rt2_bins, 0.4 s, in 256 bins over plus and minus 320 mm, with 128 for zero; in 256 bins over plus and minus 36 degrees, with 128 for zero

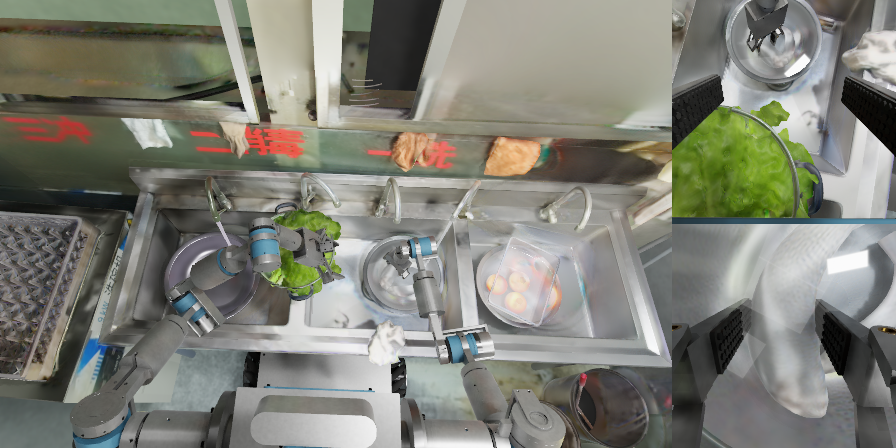R 550 -257 -171, 16 -7 -99, -71 -70 -6, 49. L 441 -35 203, 10 -49 -86, -98 -19 0, 92. Camera 70 -18 1277, 42 0 -91, 3 -100 2

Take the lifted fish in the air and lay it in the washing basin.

0 126 131 141 130 130 104 139 128 128 128 128 128 128 0
